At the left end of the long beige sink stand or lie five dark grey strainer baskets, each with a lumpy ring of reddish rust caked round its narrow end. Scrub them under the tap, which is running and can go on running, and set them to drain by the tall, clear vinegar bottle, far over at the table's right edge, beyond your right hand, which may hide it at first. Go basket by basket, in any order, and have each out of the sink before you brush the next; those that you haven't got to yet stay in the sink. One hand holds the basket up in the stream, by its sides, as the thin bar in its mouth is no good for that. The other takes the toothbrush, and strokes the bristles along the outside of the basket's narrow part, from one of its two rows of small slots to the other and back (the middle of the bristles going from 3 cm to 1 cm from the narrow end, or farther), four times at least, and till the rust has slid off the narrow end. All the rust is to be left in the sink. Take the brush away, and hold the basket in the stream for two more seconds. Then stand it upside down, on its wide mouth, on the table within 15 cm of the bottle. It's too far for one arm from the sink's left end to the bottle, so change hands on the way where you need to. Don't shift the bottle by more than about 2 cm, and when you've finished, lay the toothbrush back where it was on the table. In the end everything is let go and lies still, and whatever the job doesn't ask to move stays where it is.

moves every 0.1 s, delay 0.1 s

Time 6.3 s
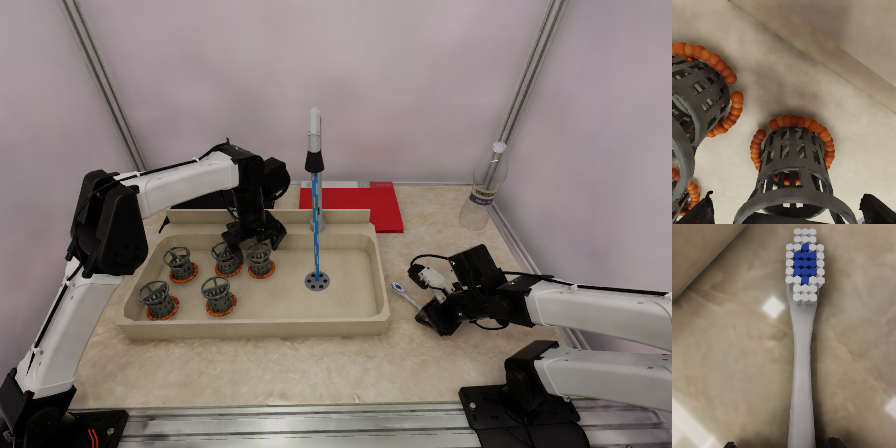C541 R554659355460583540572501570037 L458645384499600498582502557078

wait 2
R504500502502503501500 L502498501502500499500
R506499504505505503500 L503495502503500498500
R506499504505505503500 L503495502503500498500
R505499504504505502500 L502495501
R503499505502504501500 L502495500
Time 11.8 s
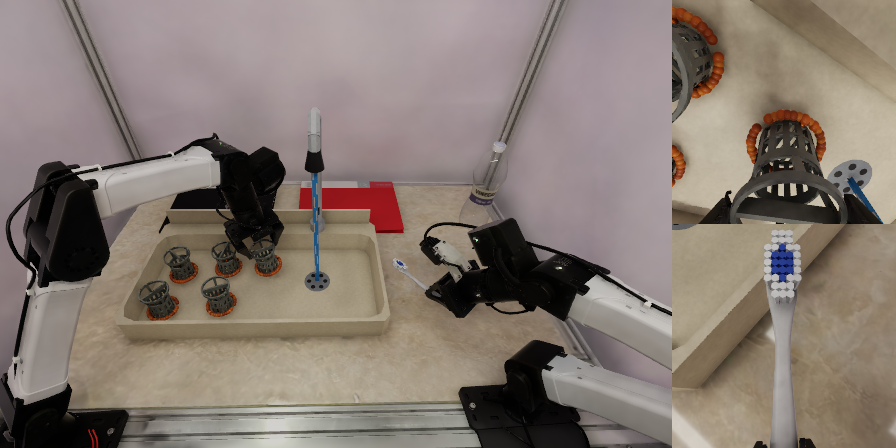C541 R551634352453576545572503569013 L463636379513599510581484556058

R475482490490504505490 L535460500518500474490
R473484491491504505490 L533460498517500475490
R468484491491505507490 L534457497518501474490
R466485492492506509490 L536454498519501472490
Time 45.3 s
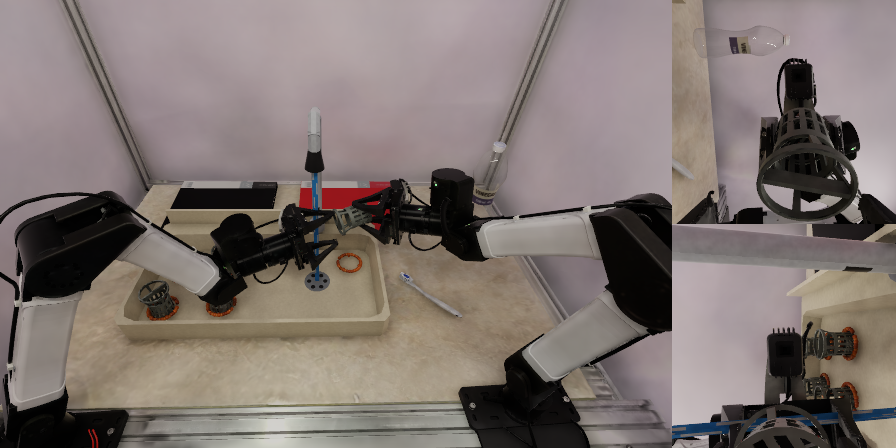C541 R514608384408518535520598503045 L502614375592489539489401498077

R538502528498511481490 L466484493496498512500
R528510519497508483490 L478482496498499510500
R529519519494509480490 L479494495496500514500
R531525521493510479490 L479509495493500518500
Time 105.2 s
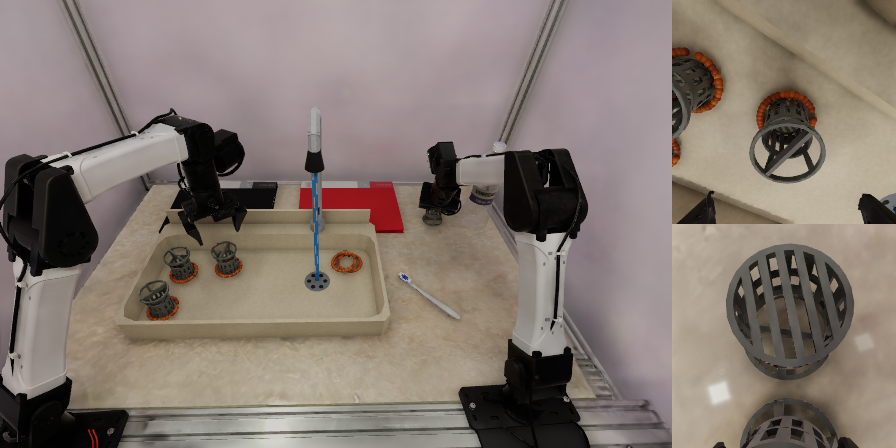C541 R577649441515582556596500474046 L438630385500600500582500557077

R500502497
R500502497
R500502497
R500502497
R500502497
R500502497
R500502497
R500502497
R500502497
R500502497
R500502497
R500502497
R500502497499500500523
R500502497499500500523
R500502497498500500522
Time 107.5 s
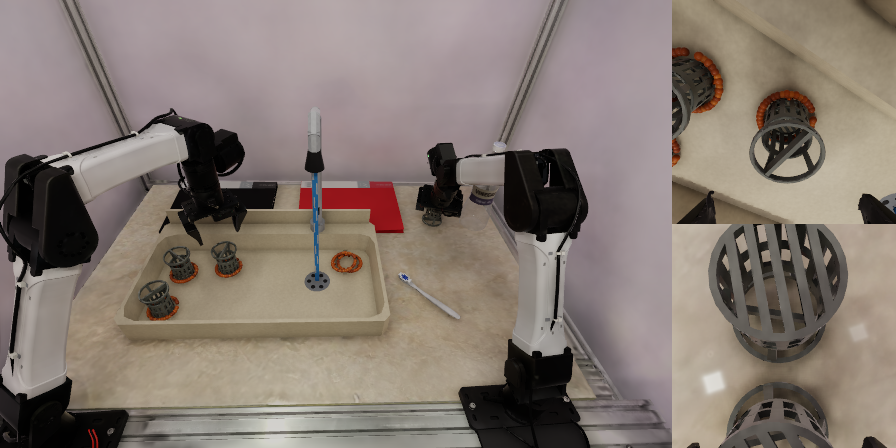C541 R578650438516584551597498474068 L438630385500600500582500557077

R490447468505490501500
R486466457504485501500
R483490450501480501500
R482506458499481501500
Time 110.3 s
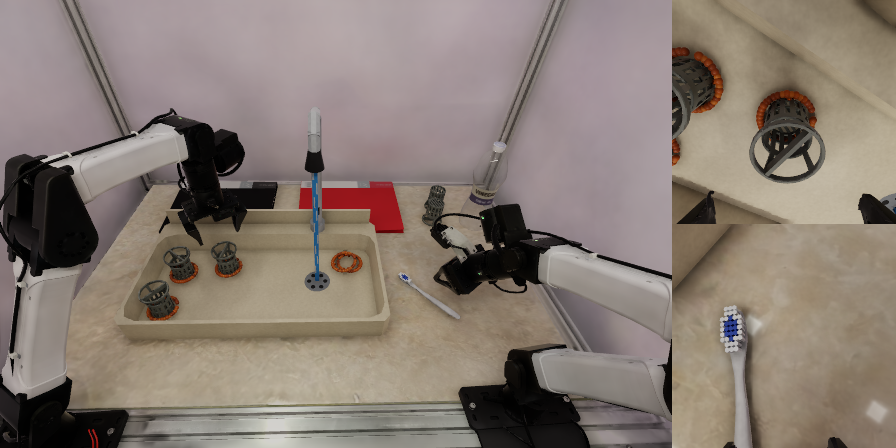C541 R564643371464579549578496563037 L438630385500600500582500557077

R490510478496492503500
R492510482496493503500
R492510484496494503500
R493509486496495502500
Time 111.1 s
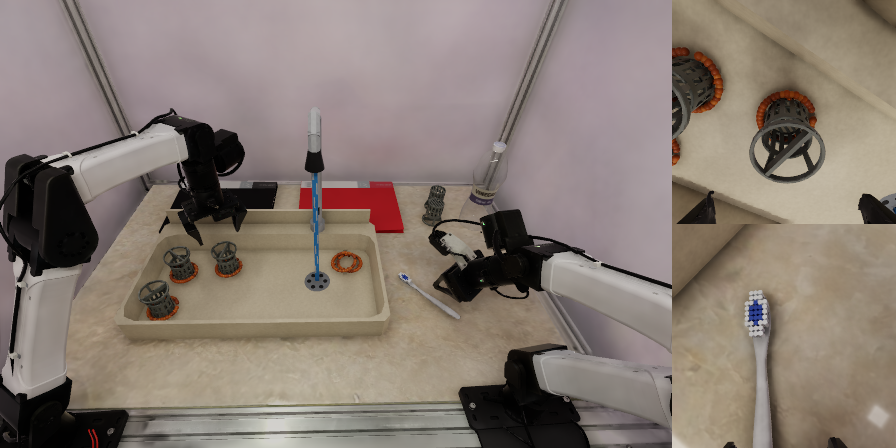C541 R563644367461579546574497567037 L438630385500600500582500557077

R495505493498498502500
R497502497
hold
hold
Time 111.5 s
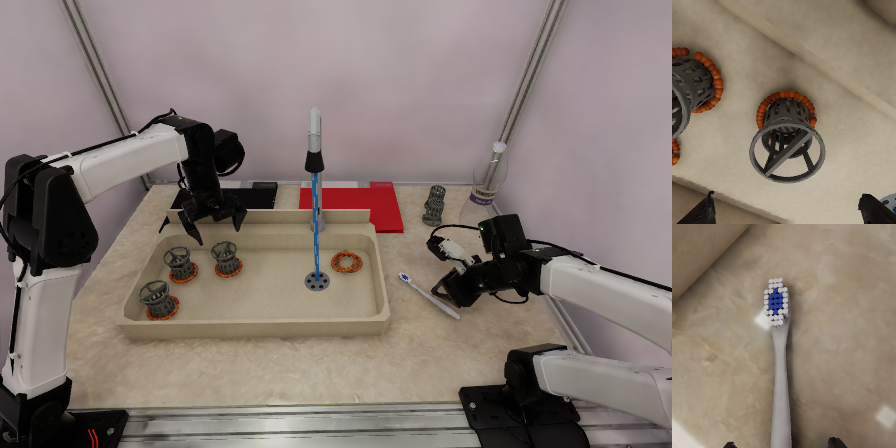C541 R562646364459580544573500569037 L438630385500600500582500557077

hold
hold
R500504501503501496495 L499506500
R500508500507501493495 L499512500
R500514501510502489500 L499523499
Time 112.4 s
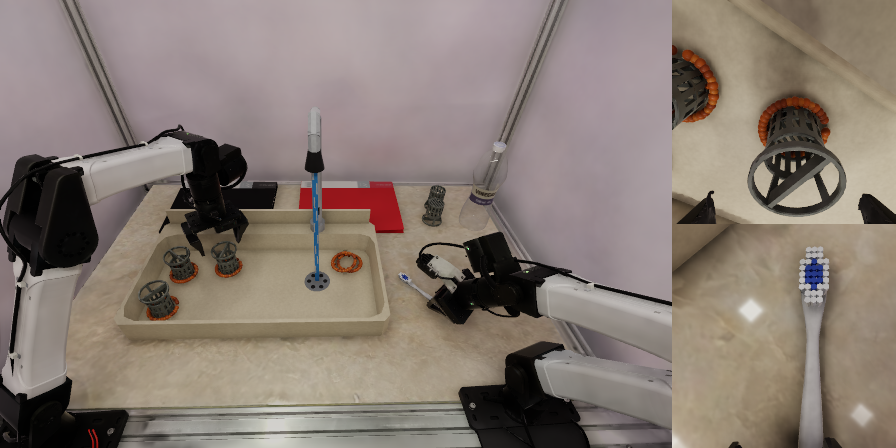C541 R560653360465581546568488573033 L437639384499600498582502557077

R506502516509507497500 L501510502
R506504514507506498500 L500509500
R505506511505505499500 L500507499
R504504511505504499500 L500505499
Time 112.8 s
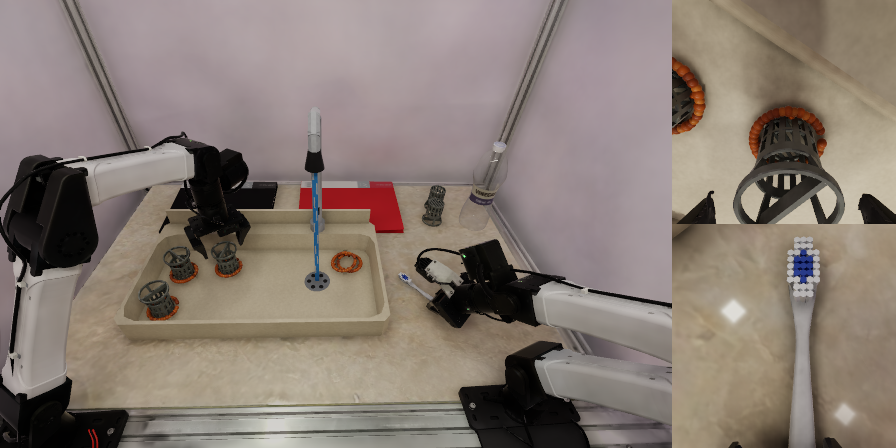C541 R561656361468580551569482570033 L438642385500600500582500557077

R503504510505504499500 L499506498
R503504510505504499500 L499506498
R503502510505504499500 L499505497
R504501508504504499500 L499503497
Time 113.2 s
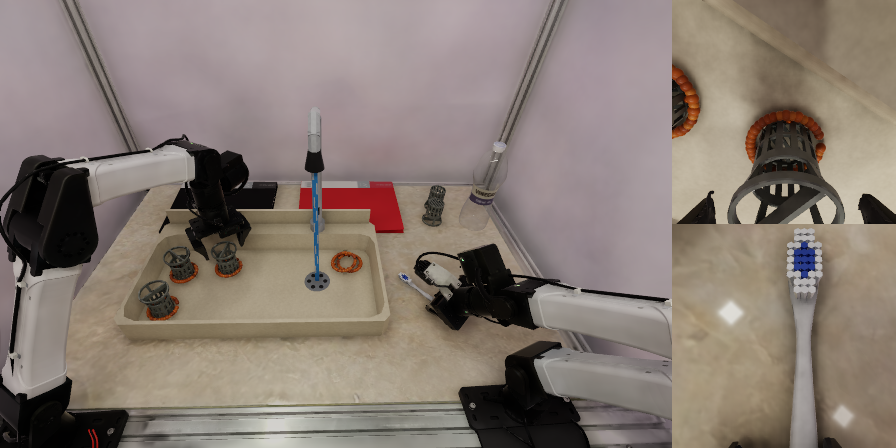C541 R560658362468579552569481570033 L438643385500600500582500557077

R505501506503504498500 L499503497
R505501504502504498500 L499503497
R505501504501504498500 L499502497
R505501504501504498500 L499501497
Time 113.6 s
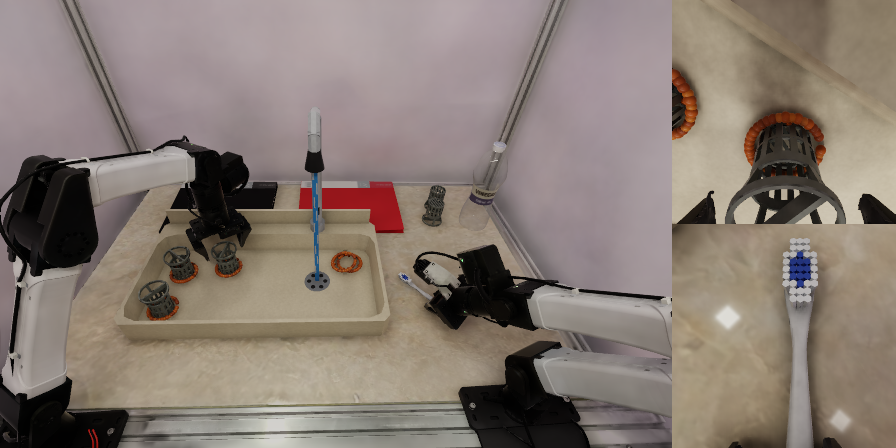C541 R560658363468578554569480569033 L438644385500600500582500557077

R505501504501504499500 L499498499
R504501502501503499500 L500497500
R503502501 L500495500
R502502500 L500495500
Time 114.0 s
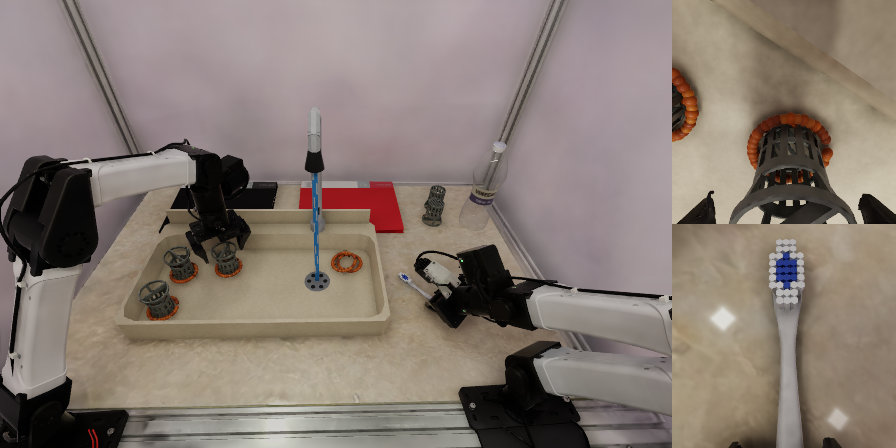C541 R561658364470577556571479567033 L438645384499600499582501557077

R502502499 L500495500
R501502499 L500496500
R501502498
R501502498
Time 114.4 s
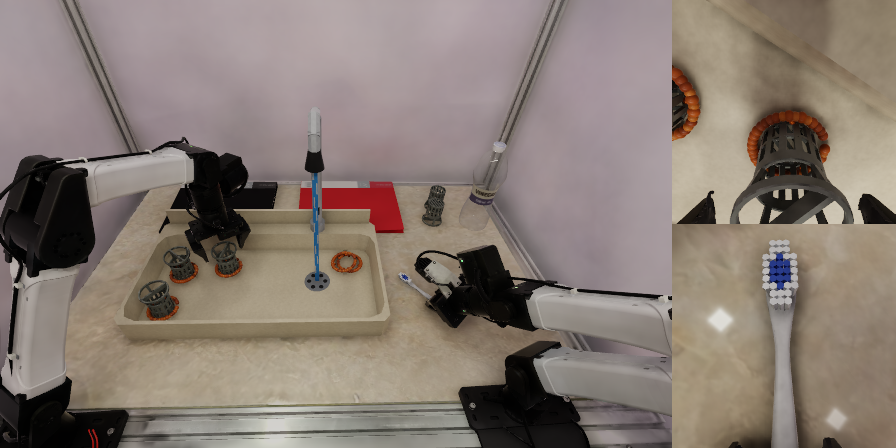C541 R561658364471577557571478567033 L438644384500600501583500556077

R501502498
R501502498
R501502498499500499468 L500500500500499500460
R501502498499500499468 L500500500500499500460
R500500499499499500483 L500501500500499500460
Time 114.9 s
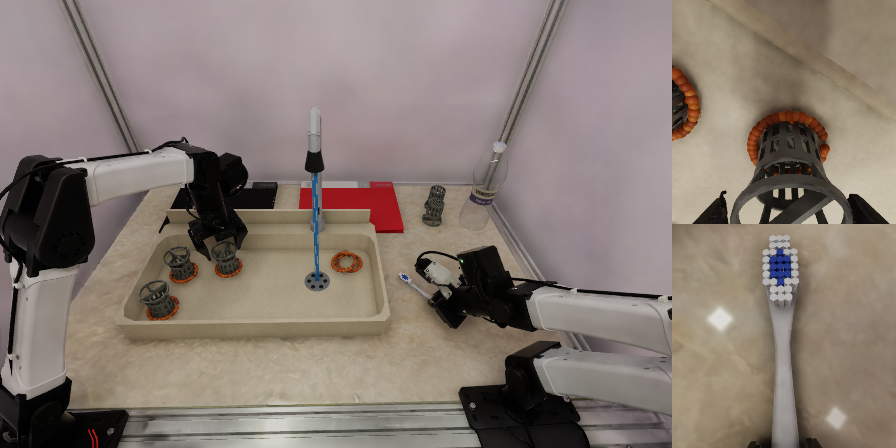C541 R561658364471577556571478566015 L438644384500600501583500556061

R500500499499499500489 L500500500500500500460
R500500499499499500489 L500500500500500500460
R499500499499499500489 L500501500500500500460
hold
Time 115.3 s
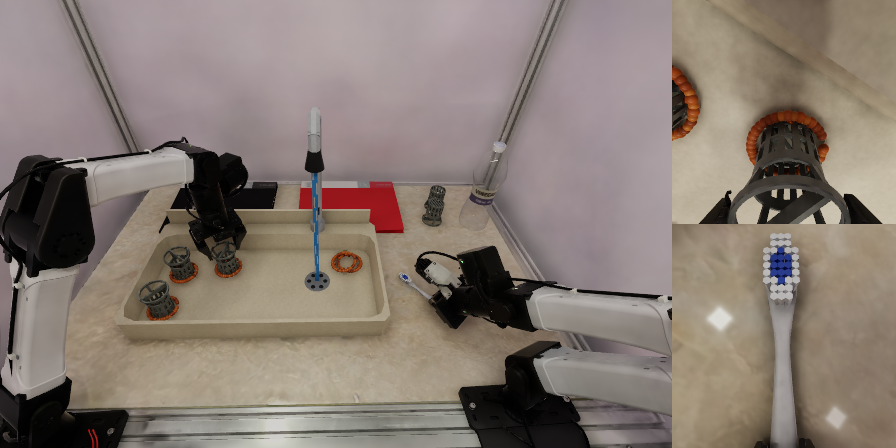C541 R561658364471577556571478566012 L438644384500600501583499556058

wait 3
R500495497 L500492500
R502489495 L500485500
R501477489 L507472498502500497490
R499464487500500502490 L514459498505500494490
R490454487501500506490 L525459495508500489490
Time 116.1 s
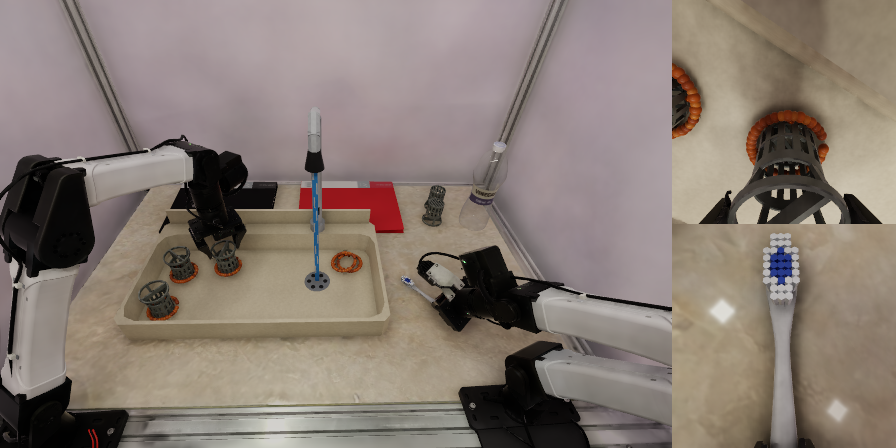C541 R563657361472580554571479567012 L438642384501600501583499556058

R482450488501501509490 L534462492510499485490
R482461490499502509490 L534473491509499485490
R478466490497504511490 L537484491509499484490
R474465492497506513490 L538491494510499483490
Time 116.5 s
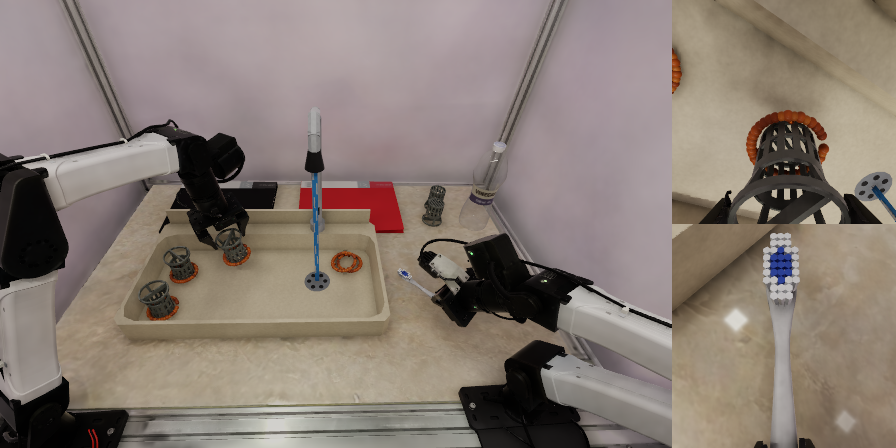C541 R558645356466578552569483570012 L445631381513599510582484555058

R471464494499506514490 L538493498510498484490
R466461497499507516490 L543487499512499482490
R465463498498508517490 L546482502514498480490
R466465499498508516490 L542483502513498481490
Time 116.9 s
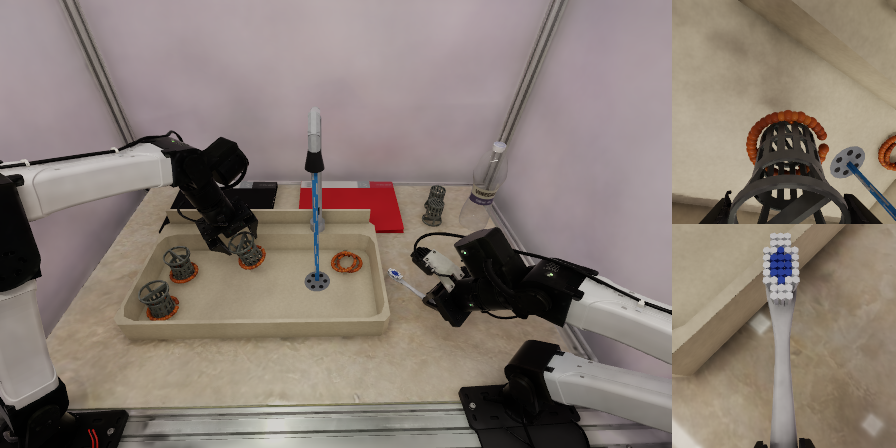C541 R550638350459578547570494572012 L454630378525595517579470553058

R461467498498508518490 L544482501514498480490
R457468498497508520490 L546480503514498478490
R458470500497507519490 L543482503513499480490
R452471502497508521490 L546479503514499478490
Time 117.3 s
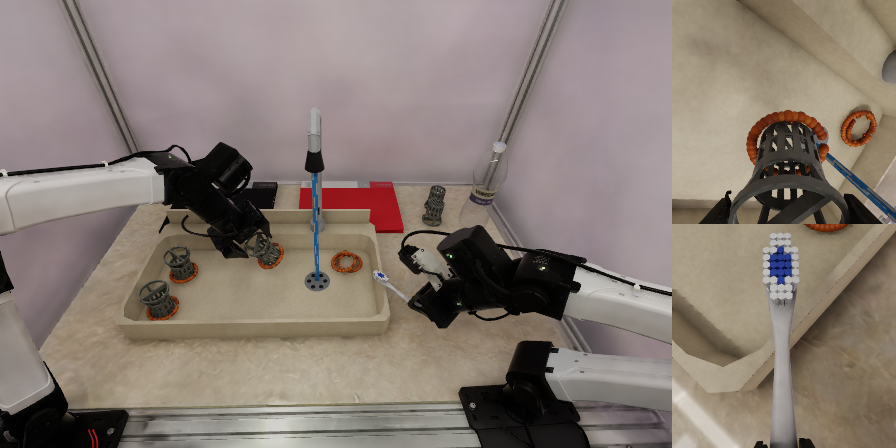C541 R541635345454579540570505571012 L464627375538588527573453550058

R447471504497508524490 L548476503515499477490
R447472504497507524490 L544477502514499479490
R444474504496506525490 L545474503515499478490
R440476503495506526490 L545472504515498478490
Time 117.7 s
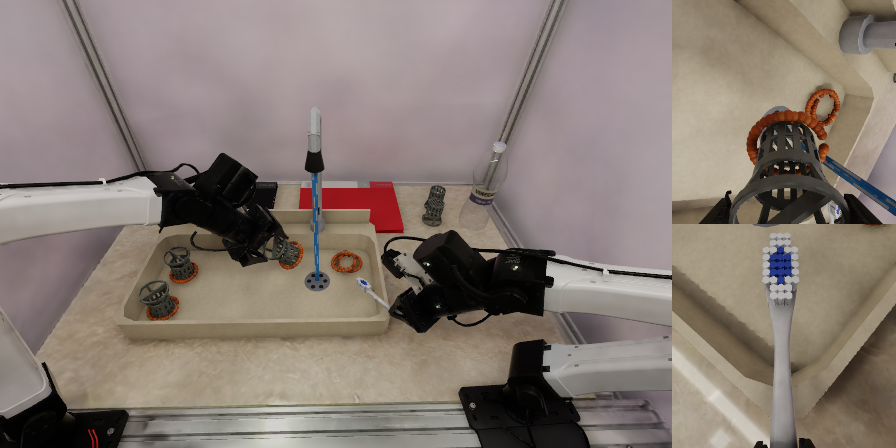C541 R531637342450580534572516567012 L474625372551579535565438544058

R441477501495504525490 L540474505514498480490
R439479501494503526490 L535474506513498482490
R437480503493503526490 L529475508512497484490
R444479505495503524490 L521478509510497487490
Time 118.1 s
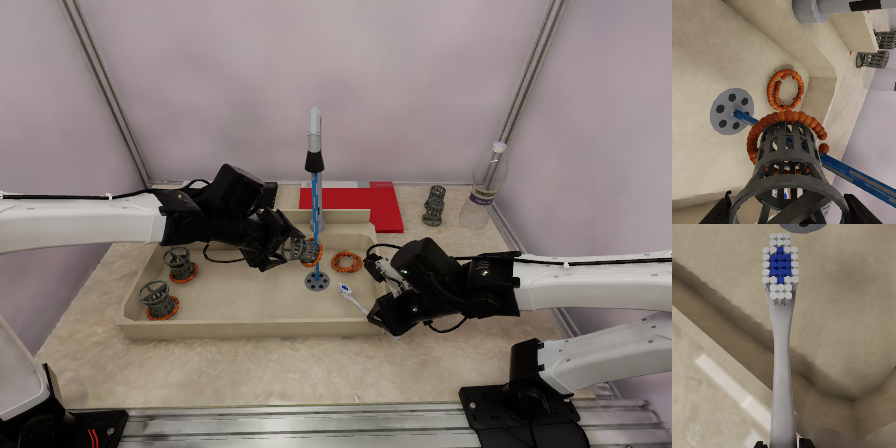C541 R520640340444578528573529562012 L483623370562568540556426538058

R446476515496502523490 L516480508508497490490
R448469524498501522490 L512482508507498492490
R455470524499501520490 L509484508506498493490
R462469527502501517490 L508486506505498494490
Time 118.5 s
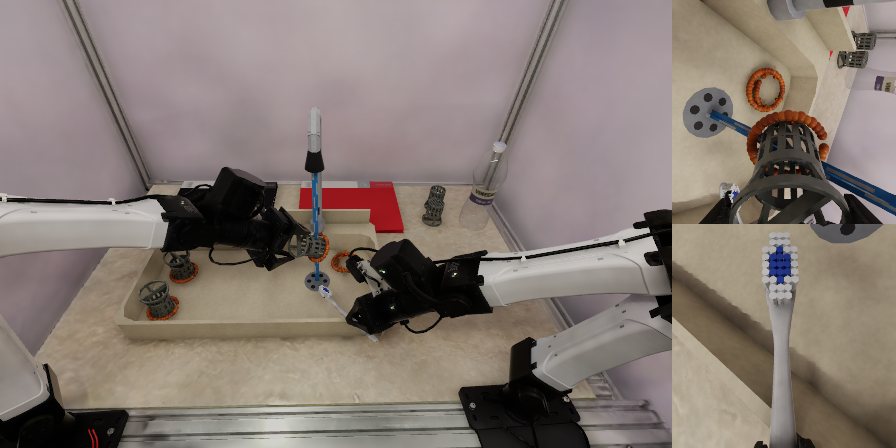C541 R510643342439576523571539559012 L486621371565562543551422535058

R470471525503500515490 L507487506504498495490
R472468526504500514490 L507487505504498495490
R473468526505500514490 L506488505504499496490
R475469522506499513490 L505490503503500497490
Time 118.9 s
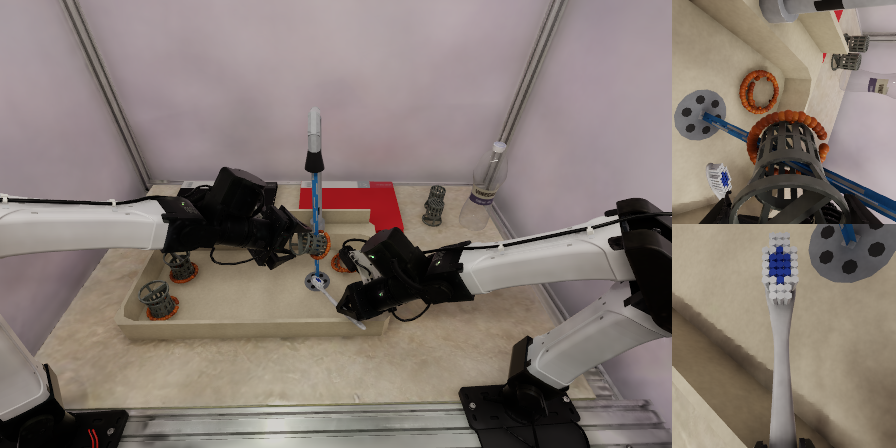C541 R506643347437574522571543555012 L487620372566560545549420535058

R477471519506498512490 L503493502
R478472519506498511490 L502496501
R478471519506499511490 L501497501
R478471519507499511490 L501497501
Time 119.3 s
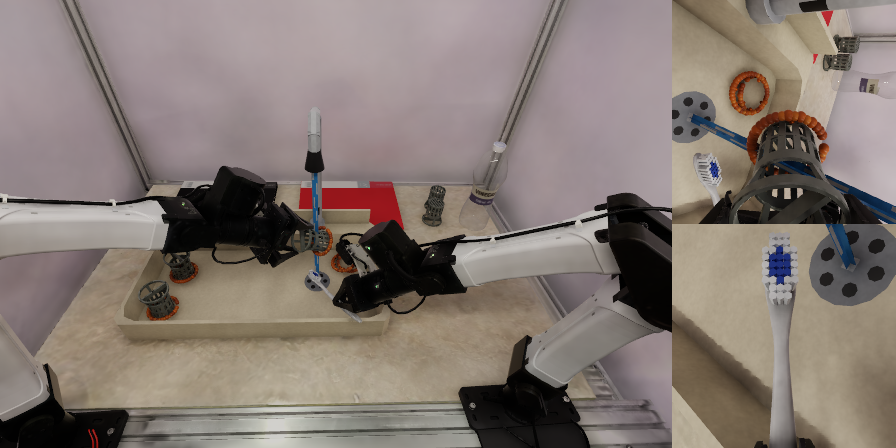C541 R504642351436574522570545555012 L488618372567558547548419533058

R479472518506499511490 L501498500
R481474515506499510490 L501498500
R482474513506499510490 L501498501
R483474511507499510490 L501498501
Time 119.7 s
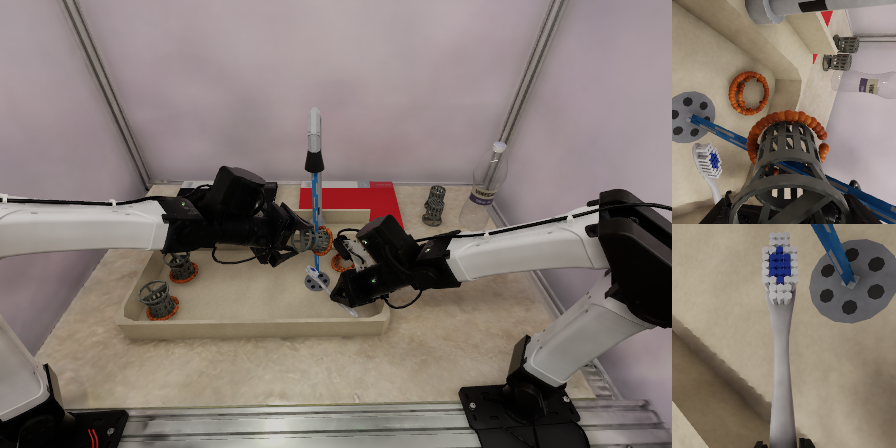C541 R503641353436573522570545555012 L488618372567558547548419533058

R484474510506499510490 L501498500
R484474510506499510490 L501498500
R485476510506499510490
R488480508505499508490
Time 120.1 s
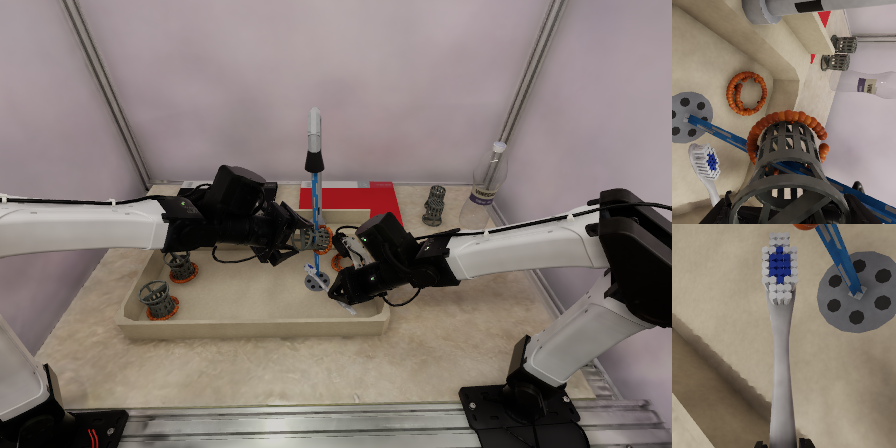C541 R501639354434571523569546556012 L488618373567557547547418533058

R492487505504500506490
R496492503502500504490
R498495501 L499502499
R500498500
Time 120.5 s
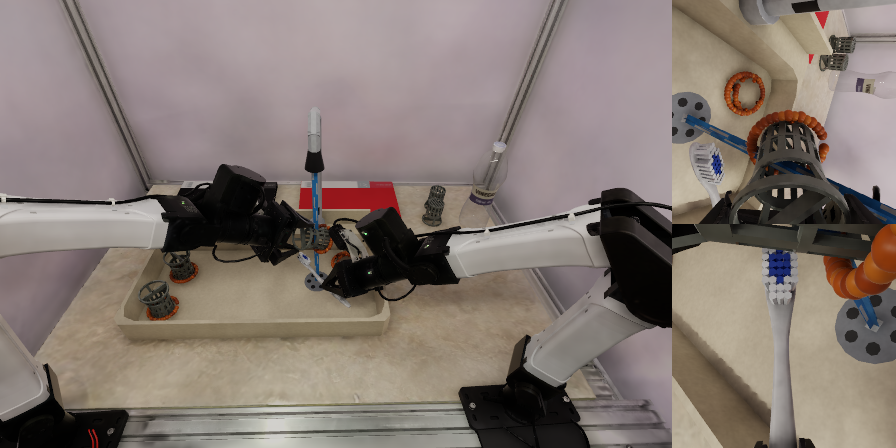C541 R499635356429566525565548558012 L488617373567557547547418533058

L499502499
R502500499
R502501499 L499502499
R502501499
R502501499
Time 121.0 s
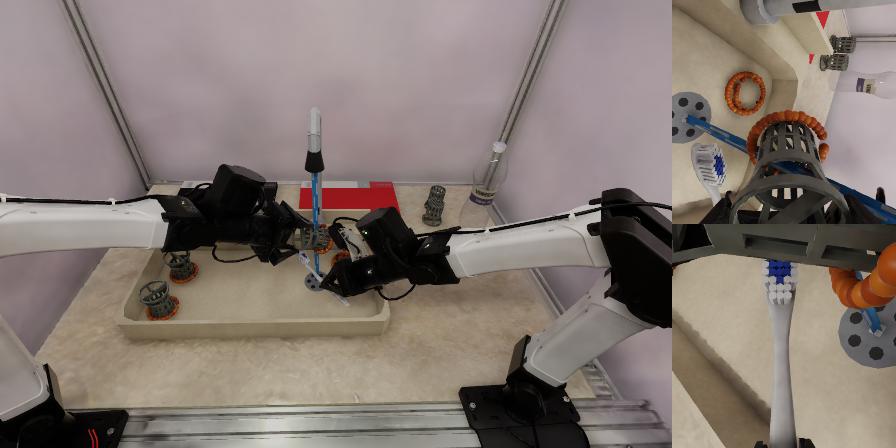C541 R498635356429565525565548559012 L488617373567557547547418533058

R502502499
R502503499
R502503499
R502503499
R502503499
R502503499
R502503499
R501503499
R501503498
R504495501501499498490
R508486504502498498490
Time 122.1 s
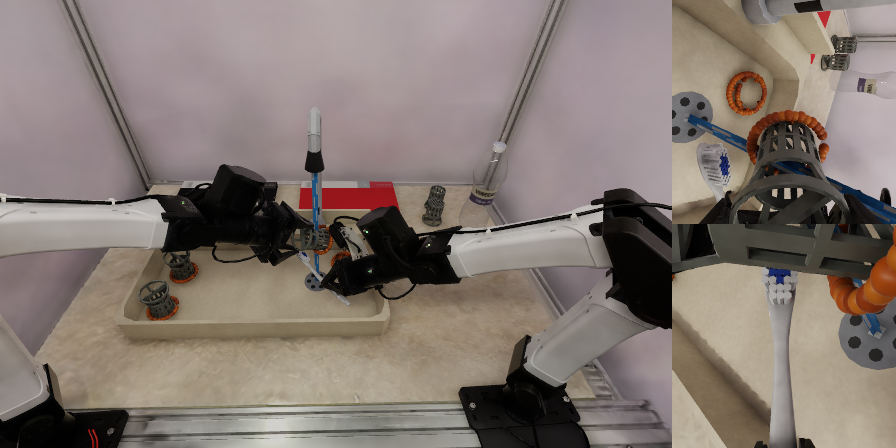C541 R499634356428565525565549559012 L488617373567558547547418533058

R509483505504496497490
R507480506507494497490
R501483504507493498490
R498489502506494498490
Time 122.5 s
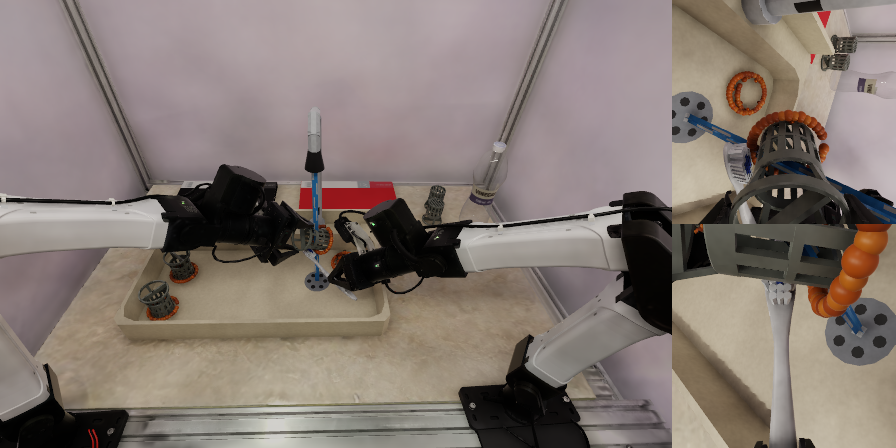C541 R502631357430566526565546561012 L488617373567558547547418533058

R497493501489509504490
R496492502474523511490
R496491502460536516490
R495491503453543519490
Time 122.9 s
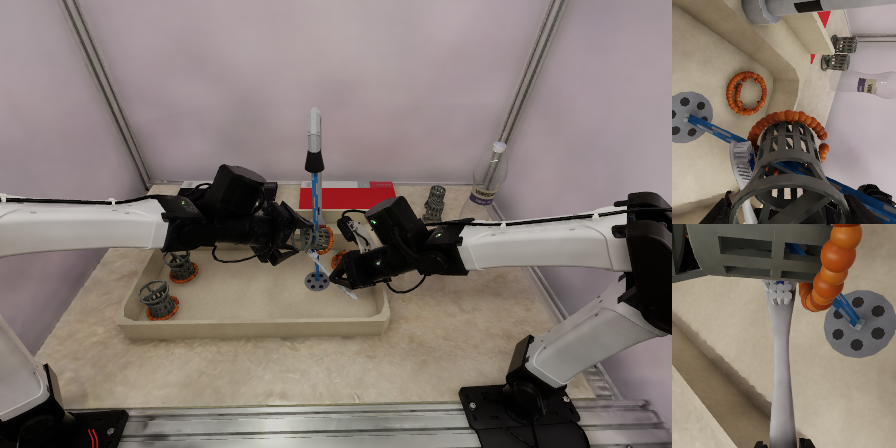C541 R502631357430567524568553550012 L488617373567558547547418533058

R496491503464534515490
R495491504477522511490
R497495496484509505490
R498499490487502502490
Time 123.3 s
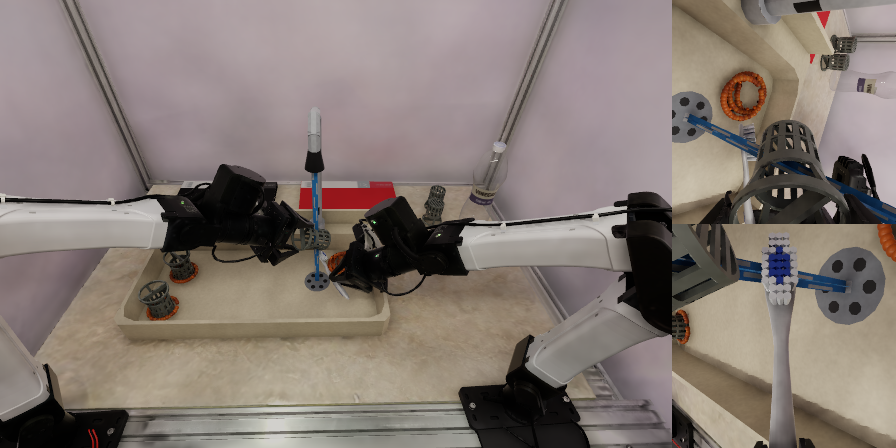C541 R502631356430567524570571508012 L488617373567558547547418533058

R498499489490499500490
R498498492497496499490
R497495496503493499490
R496494499520479495490
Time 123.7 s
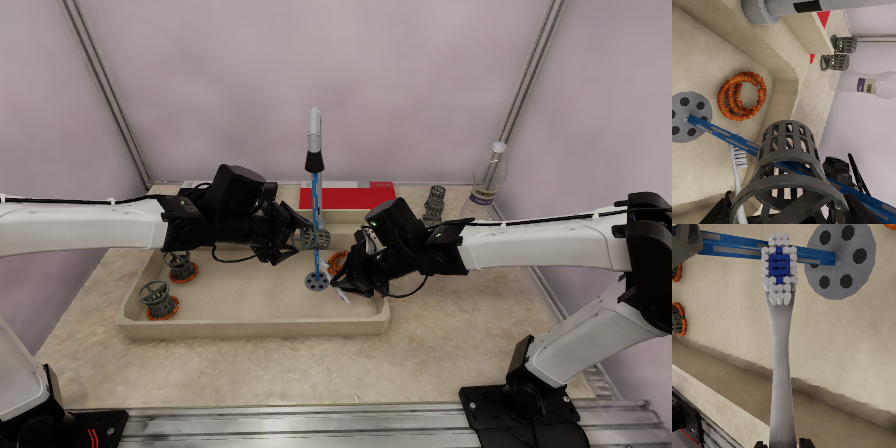C541 R503633354430569518571571502012 L488617373567558547547418533058

R496493500535466491490
R496493501540462490490
R496492502539464491490
R494489507531475494490
